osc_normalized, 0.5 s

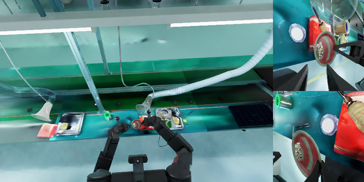R 467 -61 123, 20 64 -74, 7 -76 -64, 3. L 435 63 150, 44 -67 -60, -4 -68 73, 31. Camera -55 2 1228, 63 -2 -77, -6 -100 -2

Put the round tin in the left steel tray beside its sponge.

[0.000, 0.000, 0.000, 0.000, 0.000, 0.000, 1.00, 0.096, -0.093, -0.141, -0.102, 0.085, -0.021, 0.40]
